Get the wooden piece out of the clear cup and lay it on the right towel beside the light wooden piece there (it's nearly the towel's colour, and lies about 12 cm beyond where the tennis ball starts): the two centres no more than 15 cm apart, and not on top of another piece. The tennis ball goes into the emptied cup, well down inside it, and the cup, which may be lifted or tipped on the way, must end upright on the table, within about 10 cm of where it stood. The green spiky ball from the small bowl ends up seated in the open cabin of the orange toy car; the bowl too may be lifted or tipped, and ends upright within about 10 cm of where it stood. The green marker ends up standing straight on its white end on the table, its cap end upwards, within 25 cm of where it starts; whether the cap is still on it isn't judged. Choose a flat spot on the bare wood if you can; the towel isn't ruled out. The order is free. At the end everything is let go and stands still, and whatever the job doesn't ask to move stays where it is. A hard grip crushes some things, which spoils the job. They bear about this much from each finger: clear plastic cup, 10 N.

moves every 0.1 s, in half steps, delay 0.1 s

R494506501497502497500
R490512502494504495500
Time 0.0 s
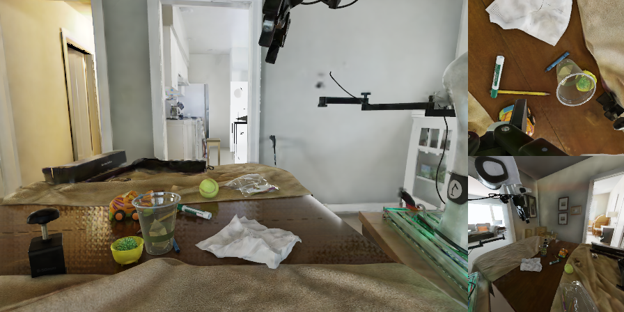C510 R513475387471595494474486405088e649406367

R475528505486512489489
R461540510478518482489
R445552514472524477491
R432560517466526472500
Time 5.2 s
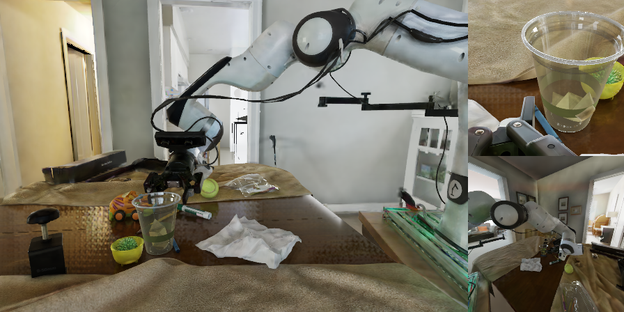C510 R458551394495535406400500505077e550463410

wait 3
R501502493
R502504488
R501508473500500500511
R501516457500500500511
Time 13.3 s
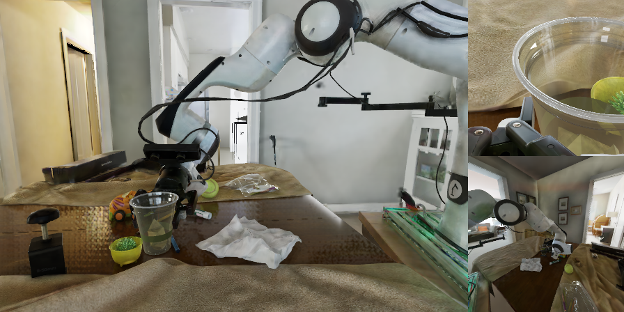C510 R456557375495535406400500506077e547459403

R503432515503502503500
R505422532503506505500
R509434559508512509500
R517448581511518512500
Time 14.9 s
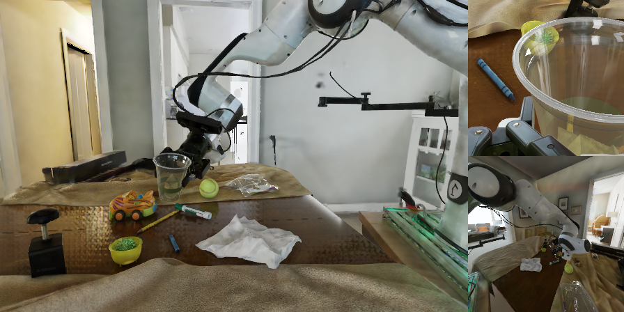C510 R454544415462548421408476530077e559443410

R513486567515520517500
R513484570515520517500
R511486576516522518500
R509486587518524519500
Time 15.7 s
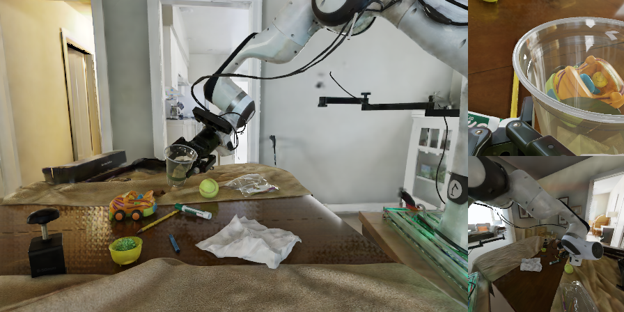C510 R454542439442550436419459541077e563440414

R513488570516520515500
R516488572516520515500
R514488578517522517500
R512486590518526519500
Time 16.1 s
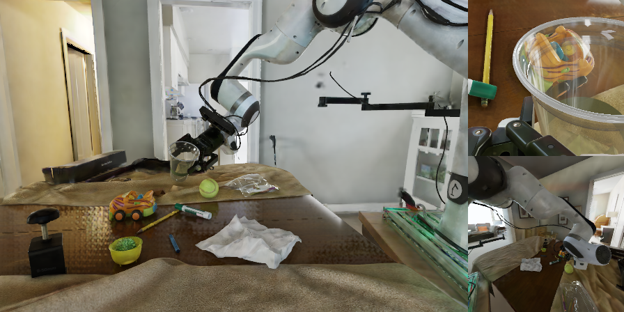C510 R454541451433549444426450545077e565440417

R513488573516520515500
R514490575516520515500
R511490581517522517500
R509490594519524518500
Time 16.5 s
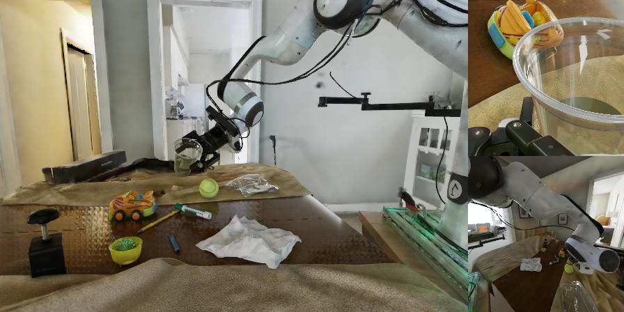C510 R454540463425547454434442548077e567440419

R507494578517520514500
R506496582517522514500
R502496589519522515500
R501498601519524518500
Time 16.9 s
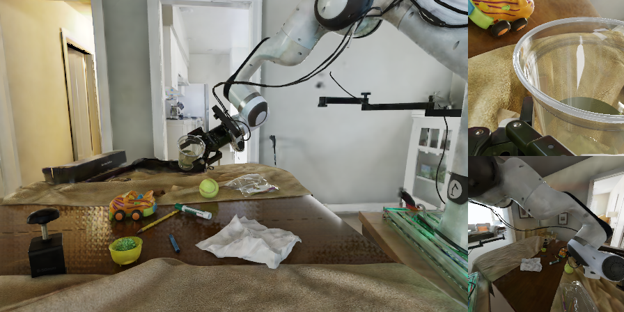C510 R455538474418544464443435550077e568441421

R500502582516520515500
R501504588516522515500
R499504594519522515500
R495502604520526516500
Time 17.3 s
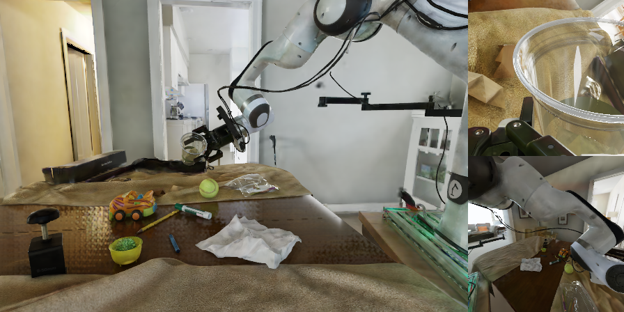C510 R455537486412540475453428550077e569443423

R497504580517520514500
R499508584520520514500
R500510590524520515500
R499510584523518513500
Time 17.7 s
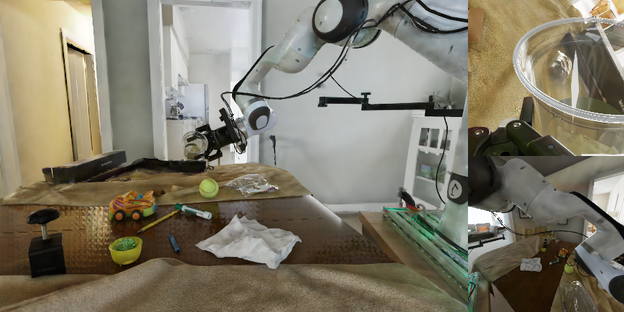C510 R455536497408535485462421548077e570446426

R499520571530512511500
R501530560536506509500
R499538543543500507500
R499544530547496505500
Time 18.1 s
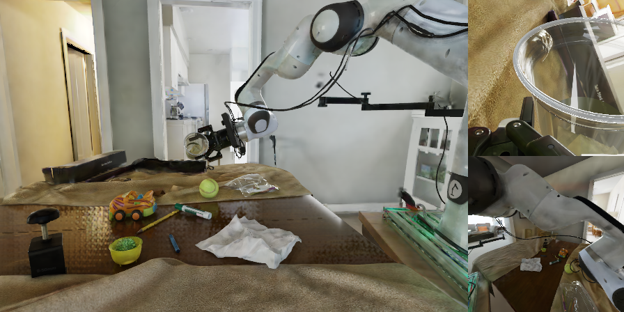C510 R455537505405531491468414540077e570450429

R500546523549494503500
R501544518547496502500
R502536520540498501500
R503532518536498501500
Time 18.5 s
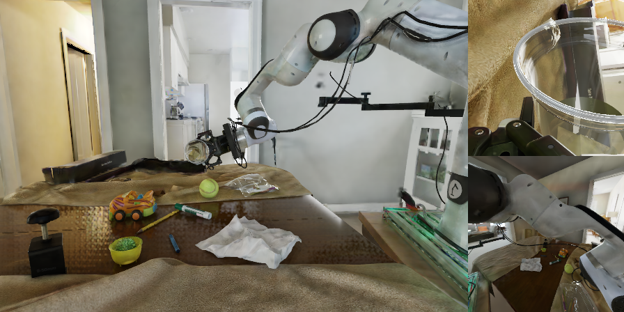C510 R454542507405531492468407519077e569455430

R502528517536498501500
R503528518536498501500
R505526517537498502500
R505524517538498500500
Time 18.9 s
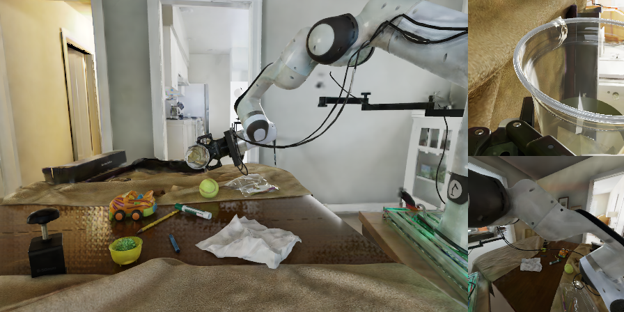C510 R454546507405531492469405501077e568457431

R505520517540496501500
R505516517540496501500
R505514517540496501500
R505514517538496500500
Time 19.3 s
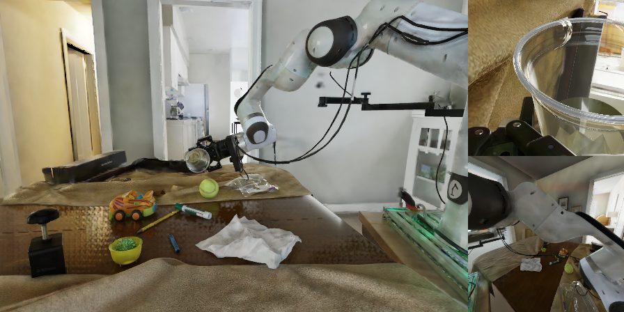C510 R454547507405530493471406483077e568458431

R506514515538496500500
R506514515540496499500
R506514515538498500500
R506514515536498501500
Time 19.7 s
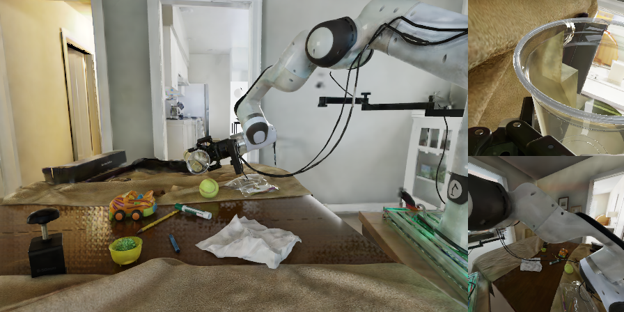C510 R454547507405530493474410466077e568459431

R507514513530500498500
R507516513523500498500
R507514513517502498500
R506514512513504497500
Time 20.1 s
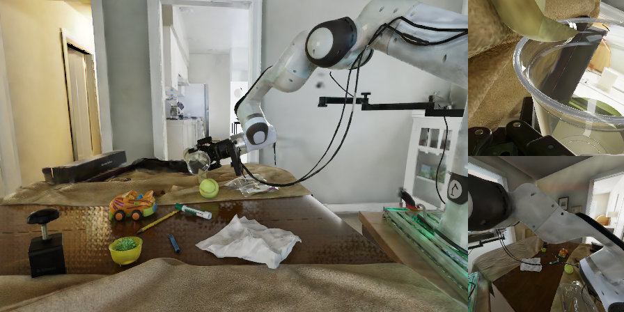C510 R454548507405530493476413456077e568459431

R506514512510504498500
R506512512508506496500
R506512512508506496500
R505512509507506498500
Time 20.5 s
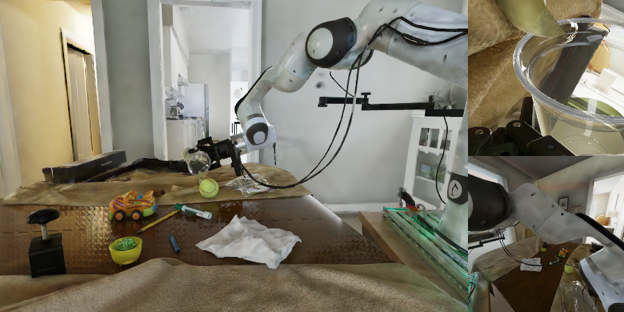C510 R454548508405530494476415454077e568459431

R503510505504504498500
R503506503
R503502500
hold
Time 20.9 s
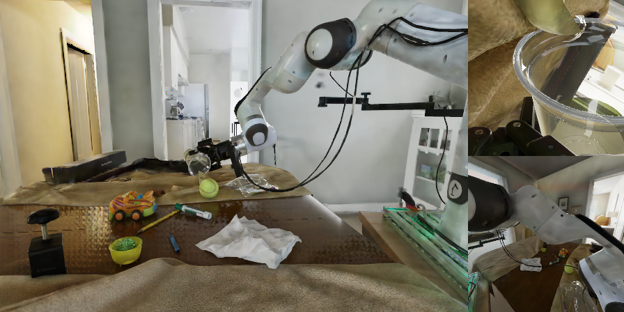C510 R455549509405531497474416452077e567459431

hold
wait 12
R503494500496500499500
R502488501491502498500
R501474506480506499500
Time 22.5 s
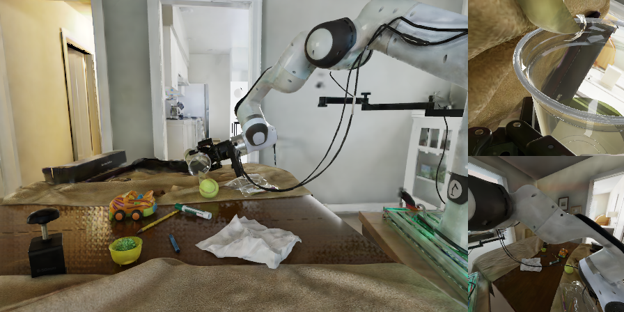C510 R455549509405531497474416452077e567459431

R501462508468510498500
R501452508458512497500
R503446505451514497500
R504452488448514494500
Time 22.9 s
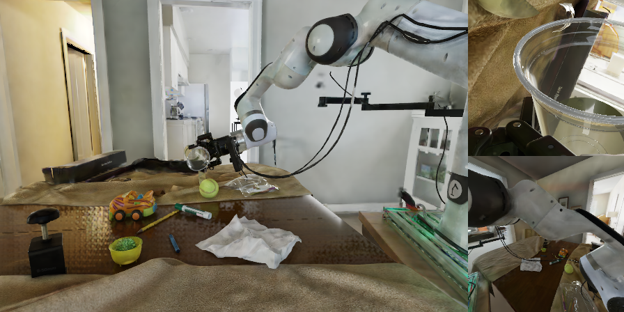C510 R454543511405530498473410467077e568456430

R505460471445514494500
R504472447445514494500
R503480430444514496500
R501484419444514496500
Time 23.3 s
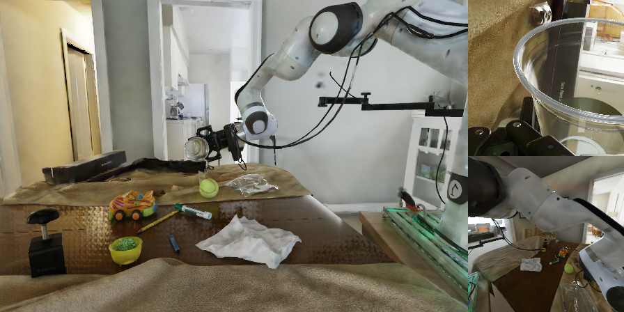C510 R454537508405530498471405493077e569450428

R501482416443514498500
R502482412445512494500
R503484407448508491500
R501490403456500485500
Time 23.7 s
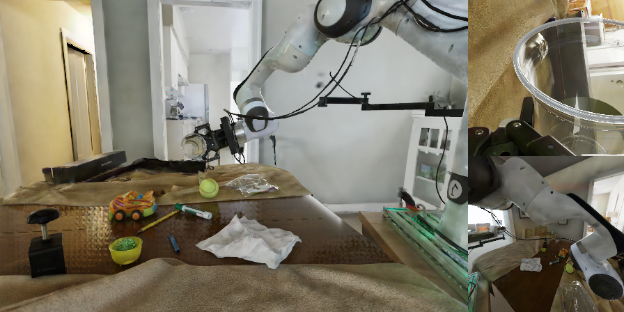C510 R453535496405530495469407520077e570443424

R501494398461490479500
R501498413469488480500
R500500415474482479500
R501504413475480477500
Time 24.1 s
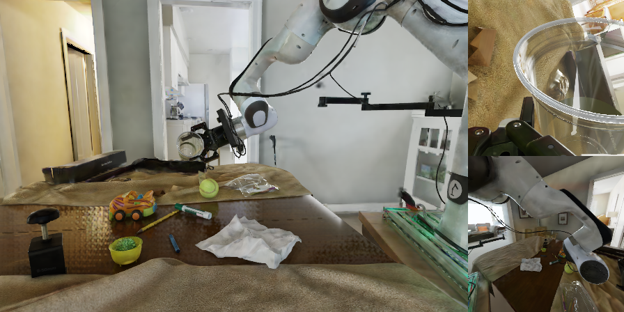C510 R452534483407535487463414534077e571438420

R501506419478480477500
R498506411475476477500
R497506405473474476500
R498504413476476478500
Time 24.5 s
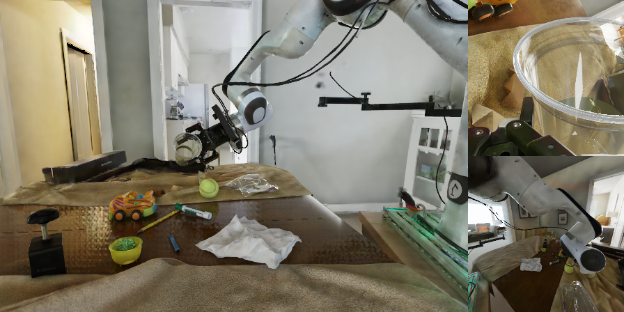C510 R452536469414544474449424539077e570435417

R499504412475476477500
R500506408473474476500
R502504414475476477500
R502506414476474476500
